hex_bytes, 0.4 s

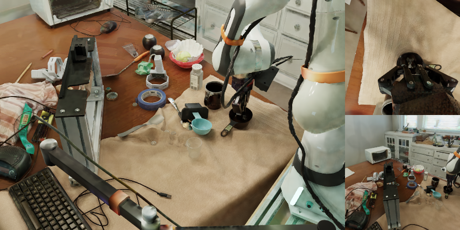R 241 905 1050, 5 99 -12, -46 -9 -88, 22. Camera 948, 0 65 76, 100 0 0

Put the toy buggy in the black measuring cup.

7FE7F9886800800800FF0
